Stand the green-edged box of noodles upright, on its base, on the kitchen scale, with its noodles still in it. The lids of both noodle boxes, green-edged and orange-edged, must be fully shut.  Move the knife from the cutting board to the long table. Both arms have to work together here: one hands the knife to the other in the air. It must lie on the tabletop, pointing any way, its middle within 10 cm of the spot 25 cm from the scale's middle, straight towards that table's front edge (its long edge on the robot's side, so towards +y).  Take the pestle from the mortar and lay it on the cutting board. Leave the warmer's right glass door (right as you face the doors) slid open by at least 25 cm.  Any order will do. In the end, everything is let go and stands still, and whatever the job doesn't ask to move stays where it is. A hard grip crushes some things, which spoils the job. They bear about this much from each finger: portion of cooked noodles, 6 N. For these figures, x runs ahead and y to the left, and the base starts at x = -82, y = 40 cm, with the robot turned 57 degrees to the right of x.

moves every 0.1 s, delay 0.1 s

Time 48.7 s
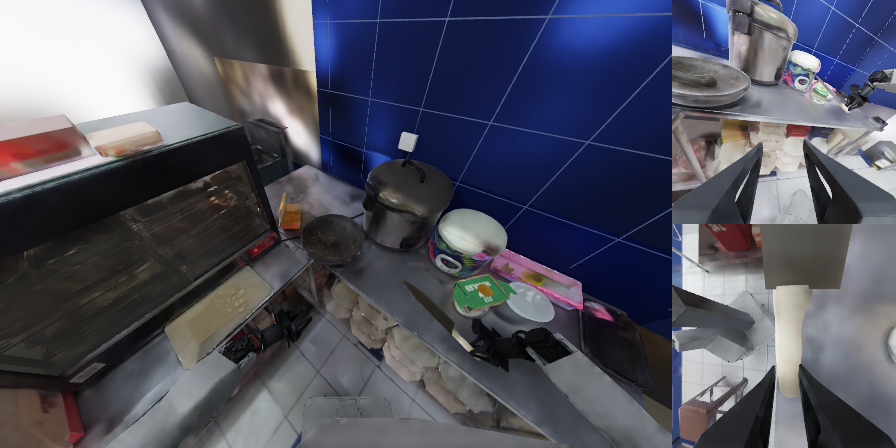C546 R623700289460591511560517579026e647616180 L477675312578523558562469428049e390619190 E500547

R531503484496500486490 L478497482498492508500
R533502484496500485490 L475499482498492508500
R533504482496500484490 L473498482498491509500
R531503483496499486490 L478498482498492508500e491476480
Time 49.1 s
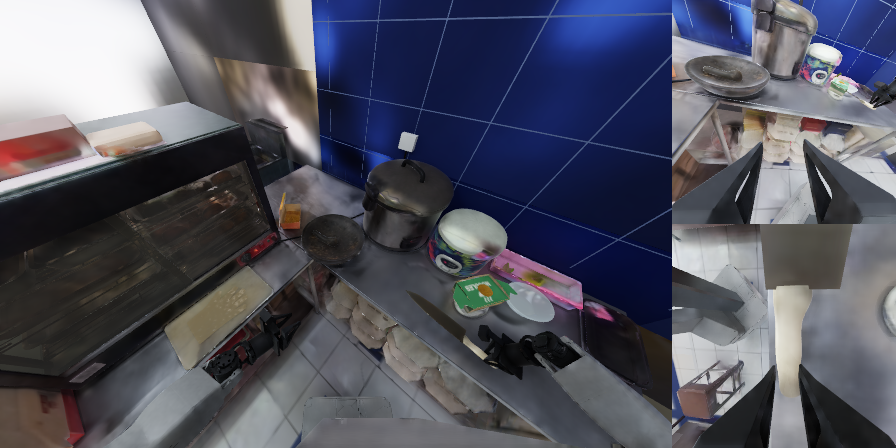C546 R635701283478597507562509578026e651610178 L466674307566532568575476438049e384610183 E500547

R530508484496499487490 L476499480497491509500e491474479
R530512484496500486490e501496497 L471498480497489510500
R525510488497500489490e496501496 L478499481498492508500
R515515494499501494490 L476499480498492509500
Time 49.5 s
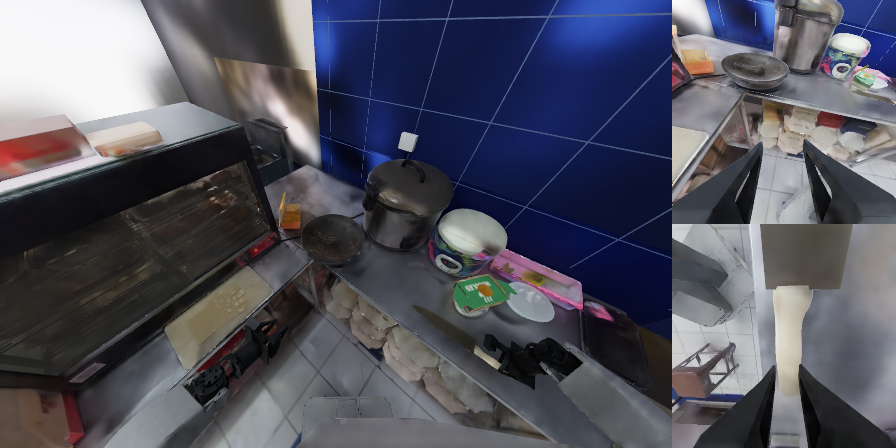C546 R646705277496600501562502578026e653607177 L456672302552541575585485449049e381601176 E500547

R507523496 L471497480498489510500
R505519499 L478497483498491508500
R506520500 L482500482497493507500
R506525503 L480498484498492507500
